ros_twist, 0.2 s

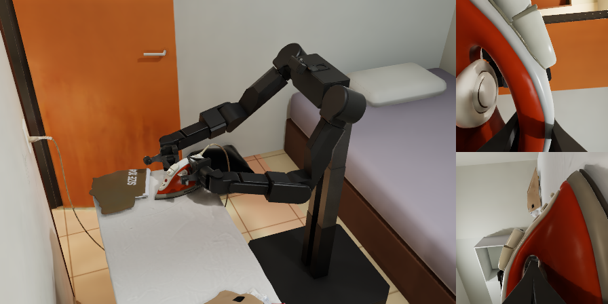R 601 0 73, 10 99 -2, -7 -1 -100, 0. L 535 3 95, 35 -94 2, -10 -1 100, 24. Camera 918 1483 1181, -28 -77 -56, -94 34 0

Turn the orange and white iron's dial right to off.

right_twist: {linear: {x: -0.064, y: -0.014, z: 0.000}, angular: {x: 0.04, y: -0.03, z: 0.03}}
right_gripper: {position: 0.000}
left_twist: {linear: {x: -0.002, y: -0.001, z: 0.001}, angular: {x: 0.00, y: 0.00, z: 0.02}}
left_gripper: {position: 0.000}
